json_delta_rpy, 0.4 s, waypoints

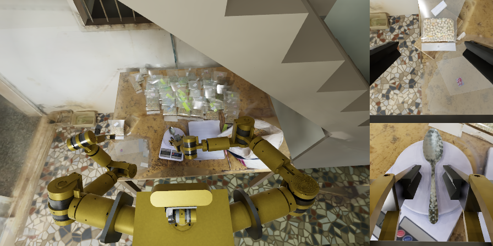R 475 49 60, 62 25 -74, 38 -93 0, 34. L 467 480 136, 53 -2 -85, -4 -100 0, 89. Camera -98 -10 1268, 49 -1 -87, -3 -100 -1

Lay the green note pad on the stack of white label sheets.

{"right": {"position": {"x": -7.7, "y": -3.4, "z": 18.2}, "rotation": {"roll": 0.0, "pitch": 0.1, "yaw": 0.0}}, "left": {"position": {"x": 0.1, "y": 0.2, "z": -0.1}, "grip": 1.00}}
